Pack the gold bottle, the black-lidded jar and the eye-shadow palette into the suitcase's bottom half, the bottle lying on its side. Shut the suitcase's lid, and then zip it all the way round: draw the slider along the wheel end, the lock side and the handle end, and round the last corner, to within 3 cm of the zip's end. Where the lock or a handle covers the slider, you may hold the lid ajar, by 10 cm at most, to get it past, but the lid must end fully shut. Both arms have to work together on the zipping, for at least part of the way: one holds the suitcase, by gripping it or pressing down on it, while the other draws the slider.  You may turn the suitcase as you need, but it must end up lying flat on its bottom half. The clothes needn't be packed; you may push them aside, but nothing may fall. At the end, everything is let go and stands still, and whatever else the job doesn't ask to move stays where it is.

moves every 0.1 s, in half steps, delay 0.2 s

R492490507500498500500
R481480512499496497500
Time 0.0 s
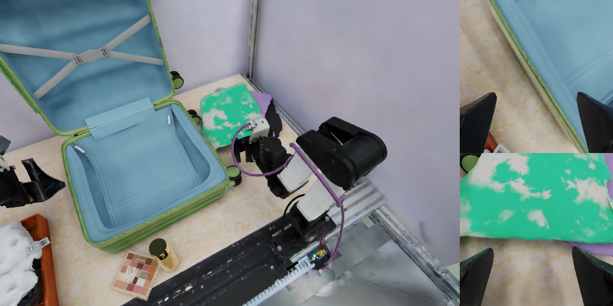C553 R514666391461518590592496540087 L383640332514556582597476500086

R462440518498490496500
R444392526502486497500
R431352509501474494500
R425350478495464485500
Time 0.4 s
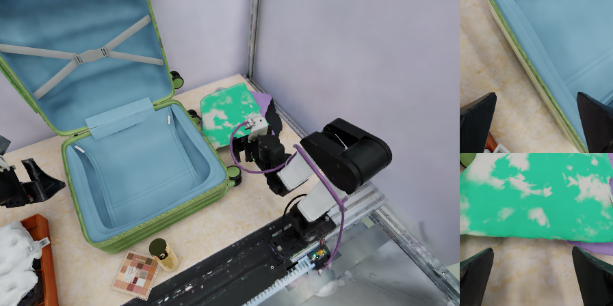C553 R513663392461521590591496541087 L383640332514556582597476500086

R424386439483450474500
R421410412479442465500
R414440384475428458493
R409454365476420457493
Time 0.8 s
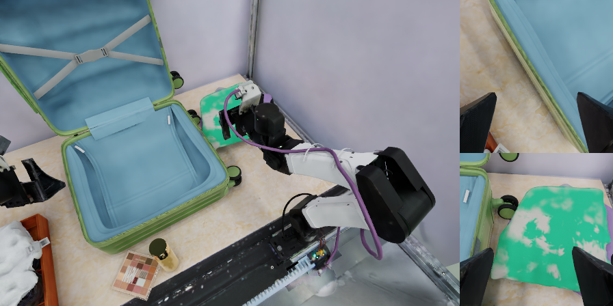C553 R501634392447514584584494554087 L383640332514556582597476500086

R403470351480410459491
R402478341483406461500
R412486328485400466494
R424490321486398469500
